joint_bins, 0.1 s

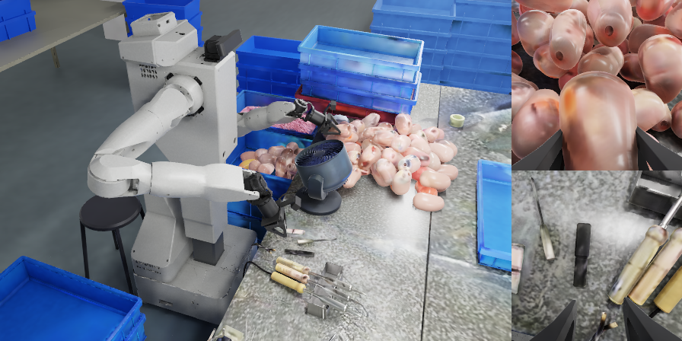R joints -54 -91 69 122 -104 -44 -25, 496 -389 128, 48 13 -87, 25 -97 0, 38. L joints -5 25 -3 -131 55 51 -52, 537 302 155, 86 20 -47, 23 -97 1, 49. Camera 805 -1510 1166, -28 78 -56, 94 34 0

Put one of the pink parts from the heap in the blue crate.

128 128 128 128 128 128 128 111 119 130 132 122 129 126 131 70
